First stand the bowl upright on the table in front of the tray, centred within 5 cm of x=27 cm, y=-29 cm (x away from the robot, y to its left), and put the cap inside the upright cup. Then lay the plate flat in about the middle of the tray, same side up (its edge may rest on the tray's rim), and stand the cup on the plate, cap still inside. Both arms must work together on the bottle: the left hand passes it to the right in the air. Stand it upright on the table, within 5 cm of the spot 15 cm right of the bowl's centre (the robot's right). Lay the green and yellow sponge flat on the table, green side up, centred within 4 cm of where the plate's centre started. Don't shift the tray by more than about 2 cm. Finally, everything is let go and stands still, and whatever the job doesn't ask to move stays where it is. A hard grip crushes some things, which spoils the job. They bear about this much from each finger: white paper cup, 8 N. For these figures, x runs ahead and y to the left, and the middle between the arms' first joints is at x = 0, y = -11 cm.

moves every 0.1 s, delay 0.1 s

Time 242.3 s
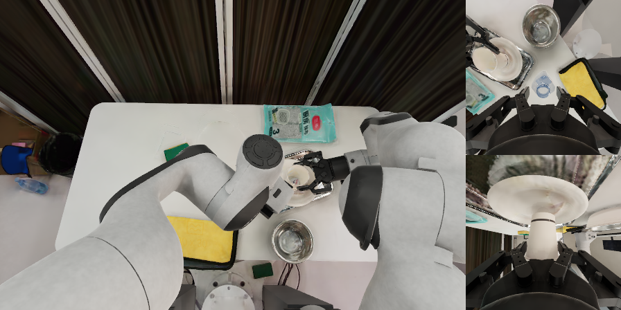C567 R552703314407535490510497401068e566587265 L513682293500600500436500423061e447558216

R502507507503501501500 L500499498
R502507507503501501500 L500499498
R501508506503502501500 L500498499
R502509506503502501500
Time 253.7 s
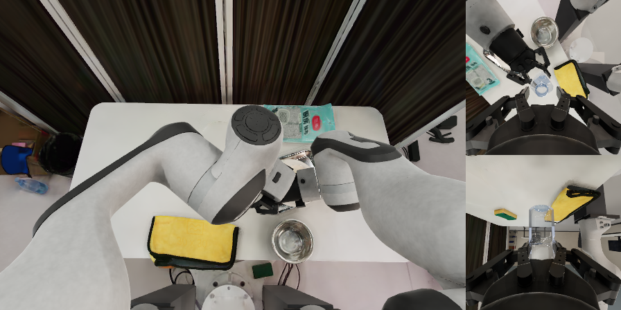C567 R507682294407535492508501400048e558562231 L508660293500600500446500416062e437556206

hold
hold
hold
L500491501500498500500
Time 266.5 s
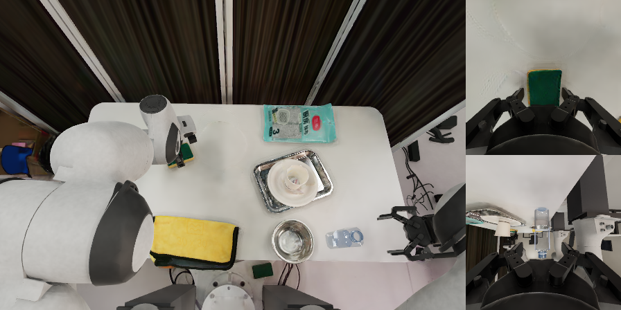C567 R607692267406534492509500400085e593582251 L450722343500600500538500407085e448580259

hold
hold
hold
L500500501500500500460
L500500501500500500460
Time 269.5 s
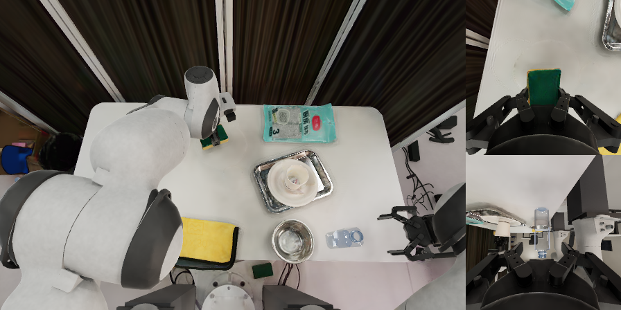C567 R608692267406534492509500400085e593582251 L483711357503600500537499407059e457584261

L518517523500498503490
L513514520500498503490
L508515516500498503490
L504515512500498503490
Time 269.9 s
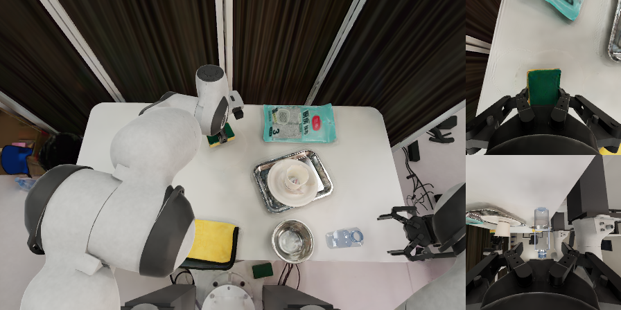C567 R607692267406534492509500400085e593582251 L489714361502600500537499407059e460589264

L501516510
L500516509
L500515509
L501515509
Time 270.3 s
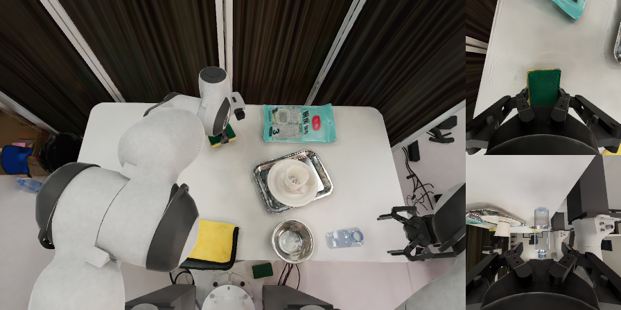C567 R607692267406534492509500400085e593582251 L489717362502600499537498407059e461592266

L501515510
L501512510
L501510510
L502507510
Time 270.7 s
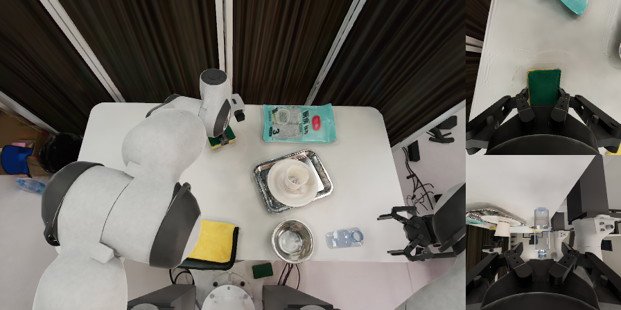C567 R607692267406534492509500400085e593582251 L489720362501600498537498407059e462593266

L502506510
L502505510
L501506510
L501506509
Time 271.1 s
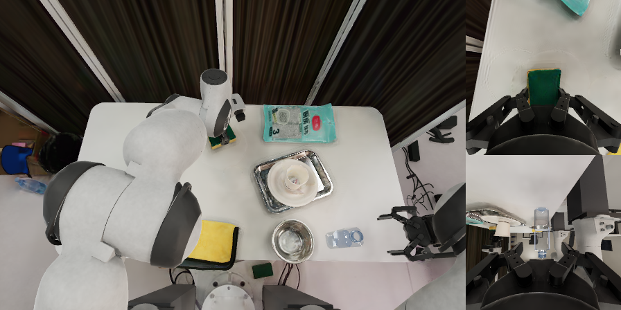C567 R607692267406534492509500400085e593582251 L490720362501600498538498407059e462594267

L499505507
L498503505
L498501503
L498499501
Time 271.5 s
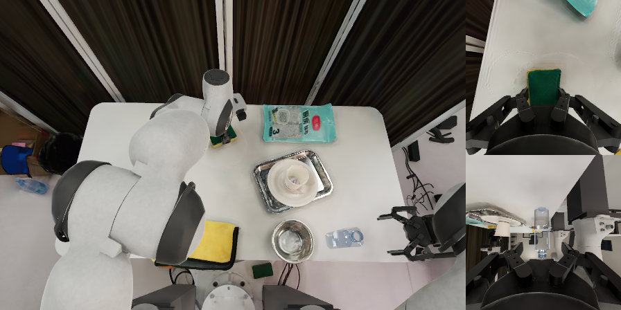C567 R607692267406534492509500400085e593582251 L490722364500600499539499408059e463596268

L498498500
L498499499
L498499498
L499499498
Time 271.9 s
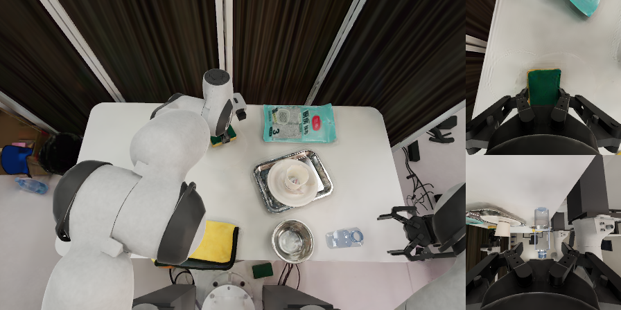C567 R607692267406534492509500400085e593582251 L490722365500600500538500408059e463596268

L499499498
L499499498
L500499498
L500499498
L500499498
L500499498
L500499498
L500499498
L500499498
L500499498
L500499498500500499526
L500499498500500499526
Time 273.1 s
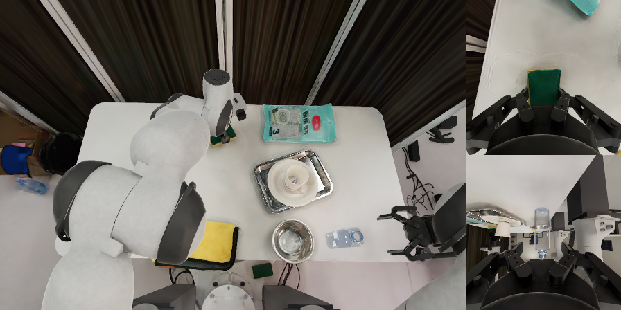C567 R607692267406534492509500400085e593582251 L490722365499600500538500408059e463596268

L500499498500500499526
L500498499500501499519
L501498500500501499506
hold
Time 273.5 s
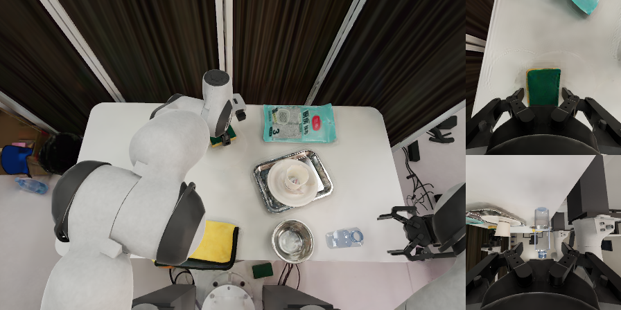C567 R607692267406534492509500400085e593582251 L489722364499600500538500408085e463596268

hold
hold
hold
hold
hold
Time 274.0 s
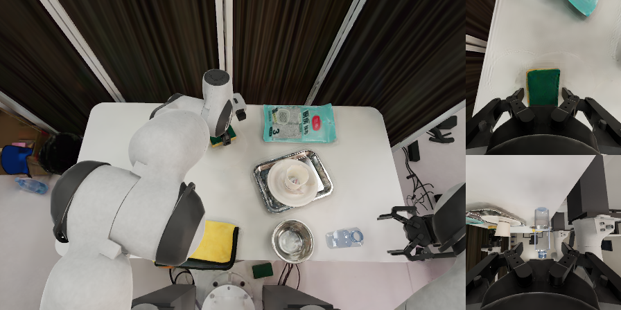C567 R607692267406534492509500400085e593582251 L490721364500600500538500408085e463596267

hold
L499492501
L499483501
L500474500
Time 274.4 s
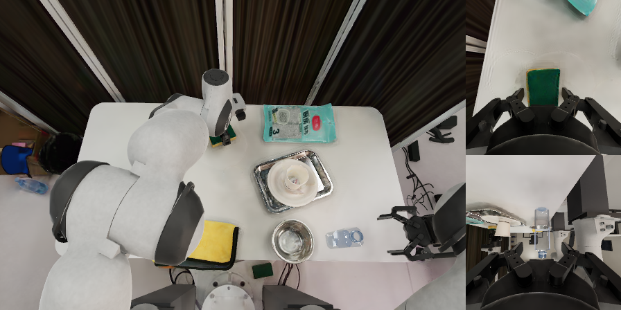C567 R607692267406534492509500400085e593582251 L490721364500600500538500407085e463595267

L500467498
L496458493
L492452489
L484444484497500502500
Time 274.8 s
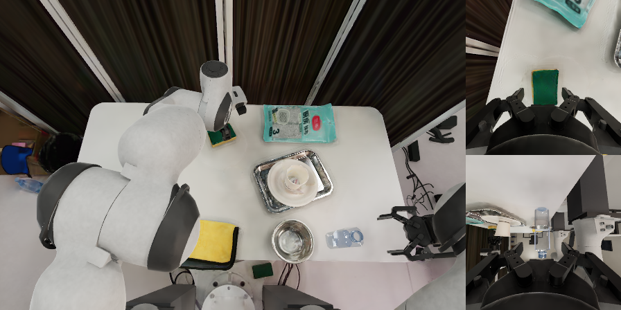C567 R607692267406534492509500400085e593582251 L490712365502600502538501407085e461591265

L478438480497500502500
L476443480498500502500
L477450480
L483469484498500502500
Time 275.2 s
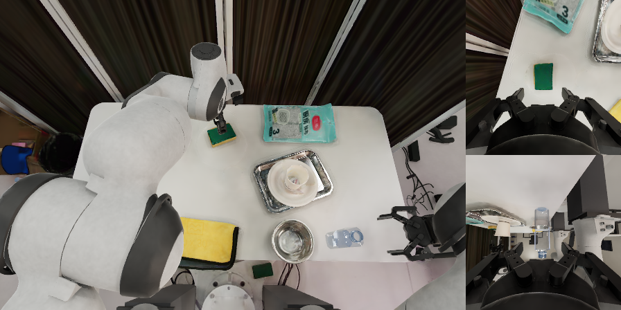C567 R607692267406534492509500400085e593582251 L486694363502600501538501407085e457582258

L489486487498500503500
L493498491498500503500
L495504494498499503500
L497504496498499502500
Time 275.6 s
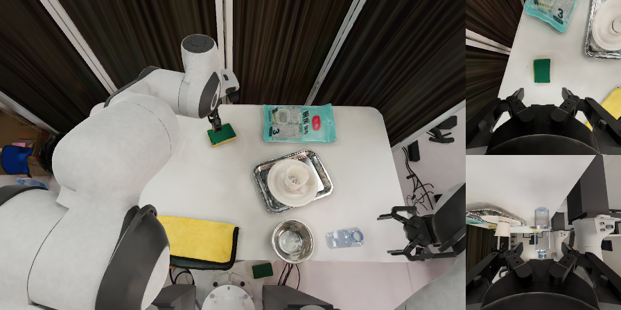C567 R607692267406534492509500400085e593582251 L483688360502600501537500407085e455577254

L497502498
L498501500
hold
hold
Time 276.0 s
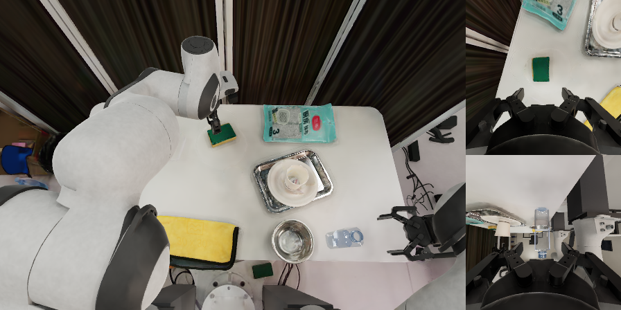C567 R607692267406534492509500400085e593582251 L483689359501600500538500407085e455577254

hold
L501500502
L501500503
L500500503
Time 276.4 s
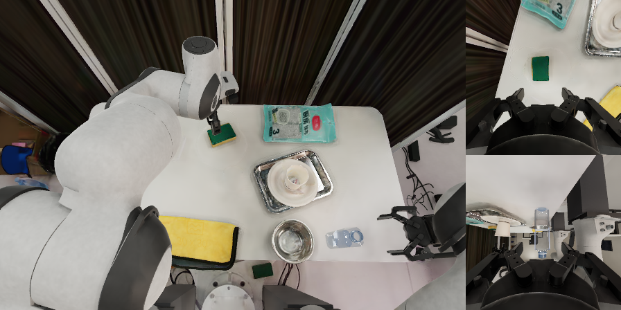C567 R607692267406534492509500400085e593582251 L483689359500600500538500407085e456577253

L500500503
L500501502
L500502502
L500502501
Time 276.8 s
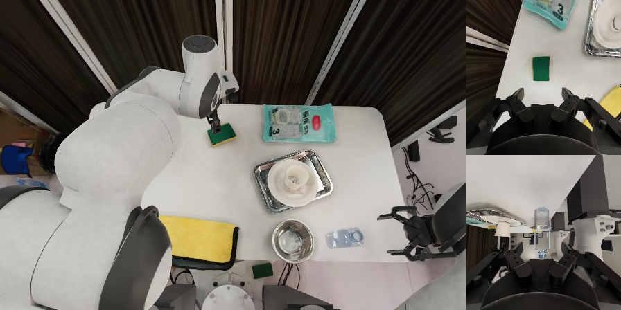C567 R607692267406534492509500400085e593582251 L483688359500600500538500408085e456577253

hold
hold
hold
hold
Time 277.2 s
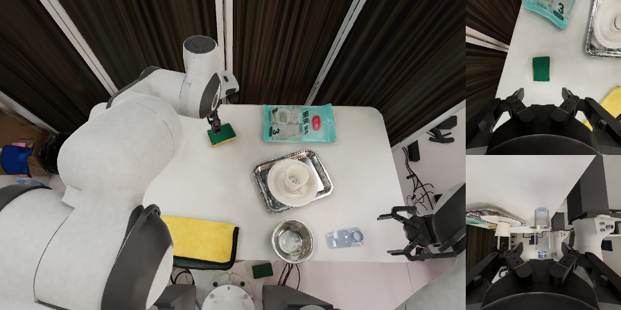C567 R607692267406534492509500400085e593582251 L483689359500600500538500408085e456577254

hold
hold
hold
hold
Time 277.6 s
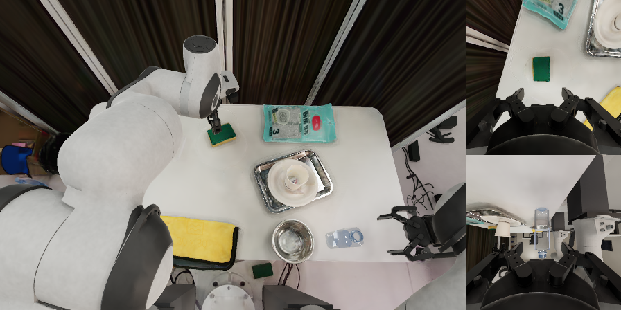C567 R607692267406534492509500400085e593582251 L483689359500600500538500408085e456577254

hold
hold
hold
hold
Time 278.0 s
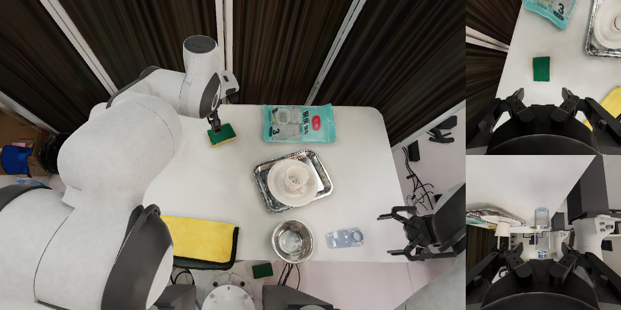C567 R607692267406534492509500400085e593582251 L483689359500600500538500408085e456577254

hold
hold
hold
hold
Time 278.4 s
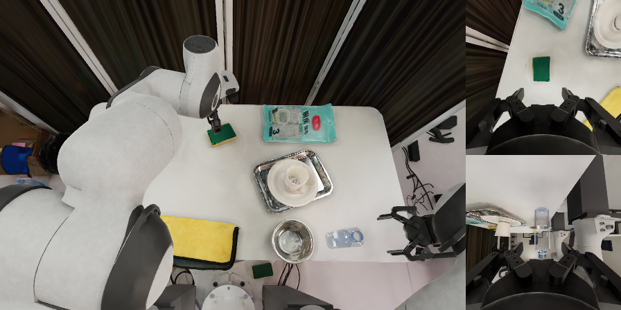C567 R607692267406534492509500400085e593582251 L483689359500600500538500408085e456577254

done
